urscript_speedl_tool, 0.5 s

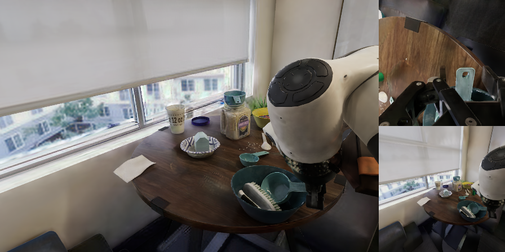R 266 334 392, 42 81 41, -32 56 -76, 50. Camera 413, -3 38 92, 100 7 0

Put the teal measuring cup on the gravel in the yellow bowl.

speedl(in_tool([0.000, 0.001, -0.001, 0.00, 0.00, 0.00]), a=5)
rq_move(109)
